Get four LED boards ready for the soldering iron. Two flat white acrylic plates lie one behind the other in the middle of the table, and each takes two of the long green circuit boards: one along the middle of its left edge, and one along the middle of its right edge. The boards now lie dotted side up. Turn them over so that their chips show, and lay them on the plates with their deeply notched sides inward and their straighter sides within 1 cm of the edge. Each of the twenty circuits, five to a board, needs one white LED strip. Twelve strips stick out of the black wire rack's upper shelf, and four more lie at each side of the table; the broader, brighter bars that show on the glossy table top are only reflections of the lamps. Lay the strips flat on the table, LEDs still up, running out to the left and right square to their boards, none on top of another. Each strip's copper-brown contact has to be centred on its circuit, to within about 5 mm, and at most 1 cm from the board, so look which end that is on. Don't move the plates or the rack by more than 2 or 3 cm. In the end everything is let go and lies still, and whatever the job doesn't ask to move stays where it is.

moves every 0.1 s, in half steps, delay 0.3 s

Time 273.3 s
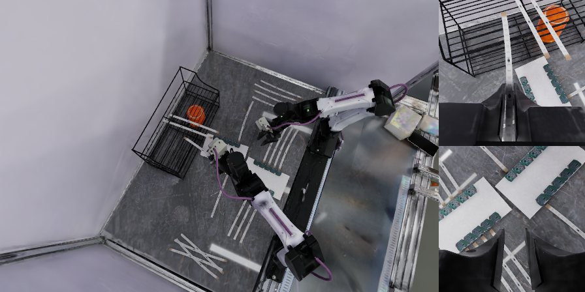C572 R546752335430560462459509591028 L495730312434542562570503571008

R406438529507558500500 L572478454508544506492
R413440529507554500500 L569484457507542504492
R411442532507556500500 L564494459507544504492
R412446538507558500500 L560502461505548503492
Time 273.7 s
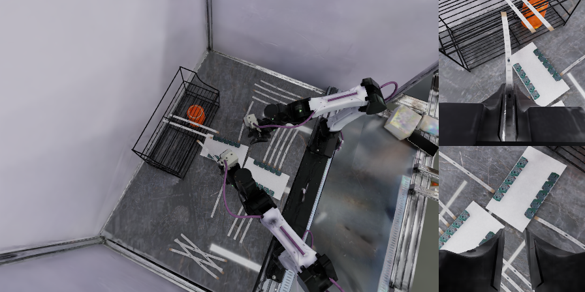C572 R533746335426563476476508597028 L504730304446541574581502558008

R419450535506554502500 L553512463503544502492
R417456538509554501500 L546520468502546501492
R419460542509556501500 L542526473503550499492
R423460540509552501500 L537526477503546499492
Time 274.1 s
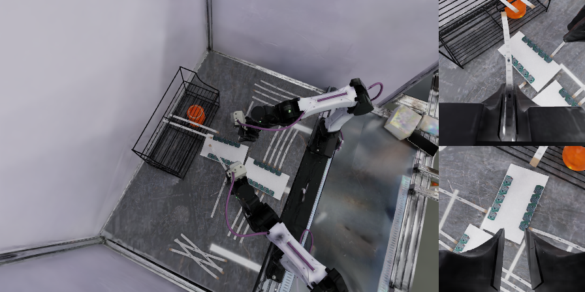C572 R520740337426567492494506600028 L511732296459540582590502543008

R422464544509554501500 L528538480503548499492
R423466547510554499500 L521544487503552499492
R429466544509552501500 L514544490503550499492
R445474543509546501500 L502554494503550499492
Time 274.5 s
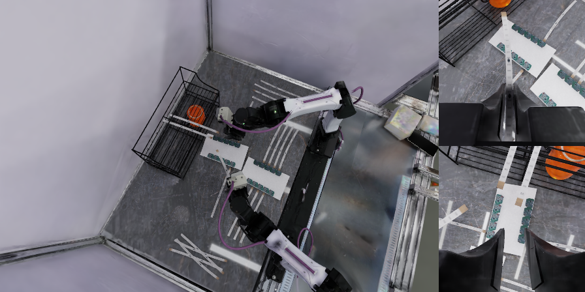C572 R508737339428569506513504599028 L514738290474541588596501528008

R464480543510542499500 L498556499506552502492
R471476540511536502500 L493552503506550502492
R478474536511530505500 L484550506508550503492
R492478533510524507500 L474534509510552507492
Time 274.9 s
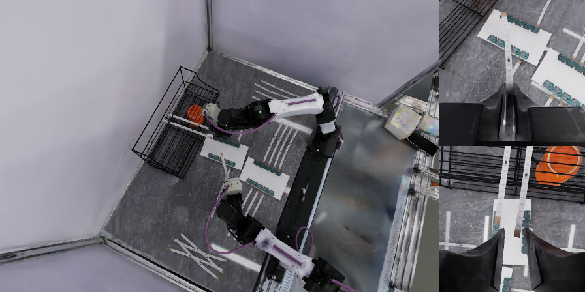C572 R497735342433572518529503596028 L512748287491543590600499510008

R497478529510520507500 L472526510512550508492
R494474527509518511500 L477532506509548504492
R489472527509518511500 L489530502510544499492
R488470525508518513500 L494524501509538497492
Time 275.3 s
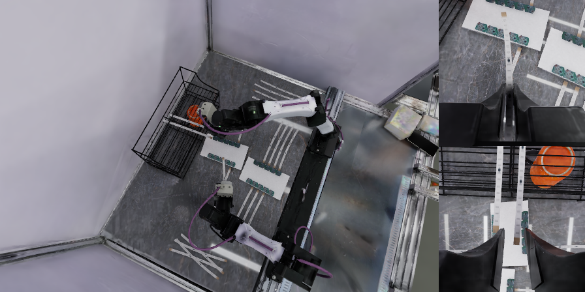C572 R495736343436574523535501594028 L507761286509545589600498491008

R489472524508516513500 L501514498511532495492
R492480519508512510500 L506504499509528494492
R494490516506508506500 L511490502510520492492
R494492508504504505500 L511486505510516492492
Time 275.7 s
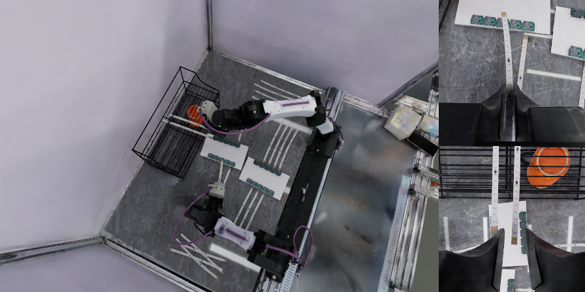C572 R495734344436572526538500592028 L501771286524545586596500473008

R495494504 L512484503509514489492
R497496501 L507486504509512489492
L502488504509512489492
L505488503508510488492
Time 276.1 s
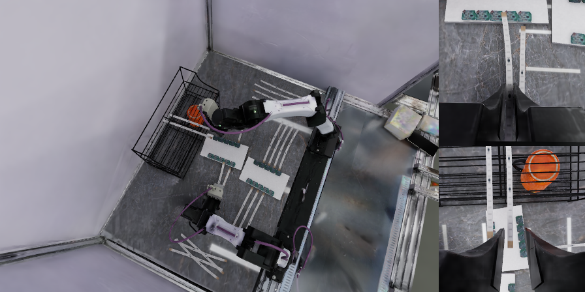C572 R494733347435570531542499591028 L500774286531546583593502464008

L504486505508510488492
L507480504508508488492
L509476504508506488492
R504502498 L512472503509502487492
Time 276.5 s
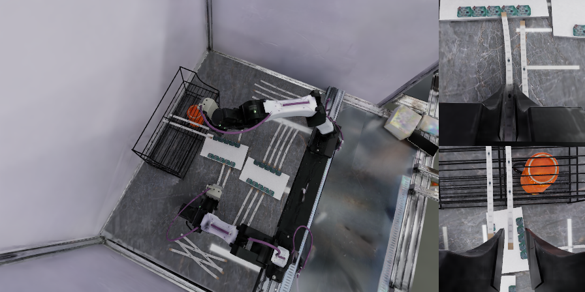C572 R494732347435569532543499590028 L498777286535546582591502460008

R504502498 L511470505508500488492
L508470506509500487492
L507470507509500487492
L507472507508500488492
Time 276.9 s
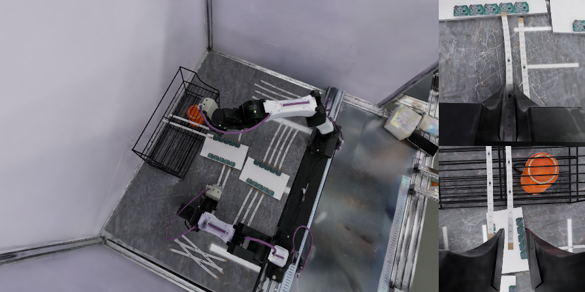C572 R494732347435569532543499590028 L498778285537546581590502457008

L508482503504500491492
R501496498 L512492501501500491492
R501496498 L507498500
R501496498
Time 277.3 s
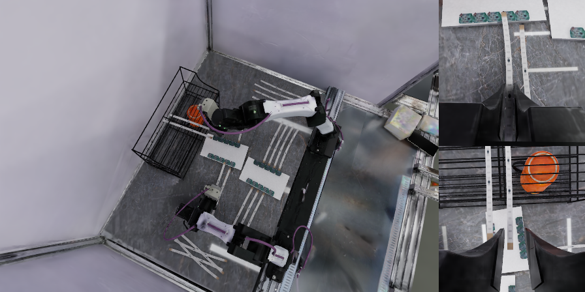C572 R494733347435569532543499590028 L498775286538542582590502457008

R501496498
R499494497
R498492499
R500492500
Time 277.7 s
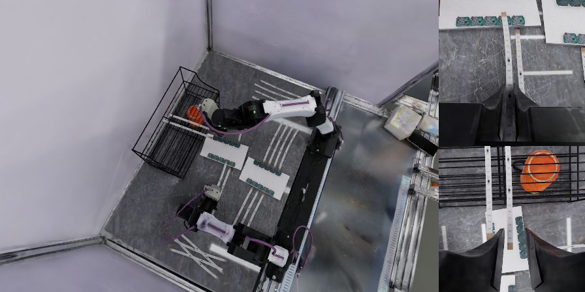C572 R494733347436570532543499590028 L500774286540540582590498457008

R500492500
R500492500
R500492500
R500492500
R500494500
R500494500
R500496500
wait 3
